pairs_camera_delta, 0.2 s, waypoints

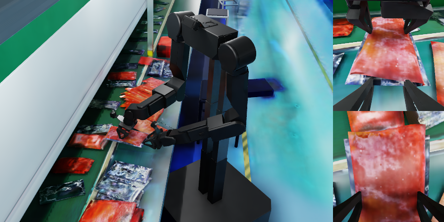R -226 123 1844, -31 73 61, 33 -52 78, 78. L -107 156 1819, -87 15 47, 33 -53 78, 44. Base. Camera 1225, 0 -83 -56

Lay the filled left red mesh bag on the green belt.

R: position x=-12 y=-12 z=+11 rotation rx=-0.6 ry=-0.8 rz=-1.1 grip=-41 | L: position x=+2 y=-11 z=-8 rotation rx=+0.7 ry=+0.1 rz=+0.9 grip=-1
